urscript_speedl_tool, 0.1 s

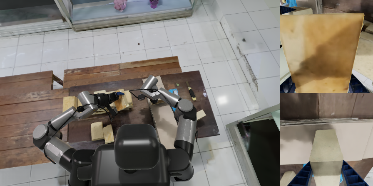R 116 1154 435, 22 97 6, -22 -1 98, 46. L -152 1032 405, 51 76 41, -78 61 -16, 78. Camera 1296, 0 92 38, 100 0 0

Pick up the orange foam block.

speedl(in_tool([0.010, 0.022, 0.045, -0.03, -0.03, -0.04]), a=5) # right
rq_move(249) # right
speedl(in_tool([0.000, 0.000, 0.000, 0.00, 0.00, 0.00]), a=5) # left
rq_move(161) # left
